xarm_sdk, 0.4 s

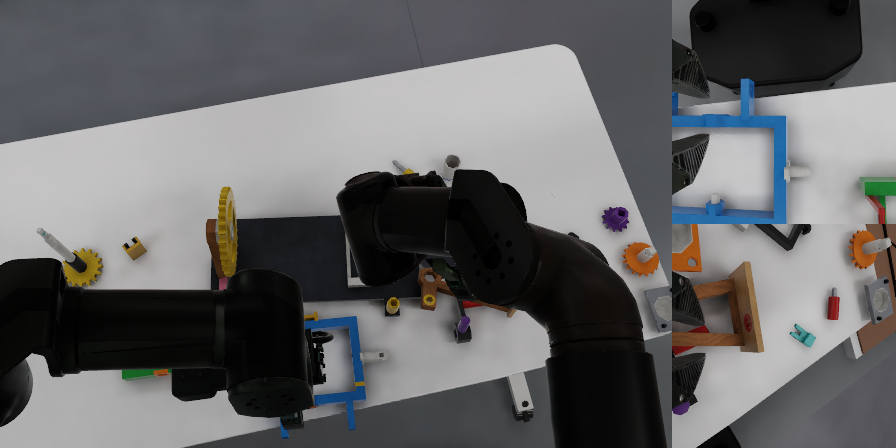R 407 -301 70, -35 -46 -81, -89 43 15, 25. L 285 9 97, -5 -1 -100, 99 -9 -5, 32. Camera 149 -28 1099, 36 -7 -93, -18 -98 0
right.set_servo_cartesian([406.6, -300.8, 70.4, 169.8, -34.4, -109.8])
right.set_gripper_position(222)
left.set_servo_cartesian([285.4, 8.8, 96.5, -177.0, 1.0, 85.0])
left.set_gripper_position(288)

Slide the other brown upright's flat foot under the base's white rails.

right.set_servo_cartesian([406.5, -300.8, 70.3, 169.8, -34.4, -109.9])
right.set_gripper_position(225)
left.set_servo_cartesian([290.5, 12.8, 84.5, -177.9, 0.2, 85.3])
left.set_gripper_position(301)
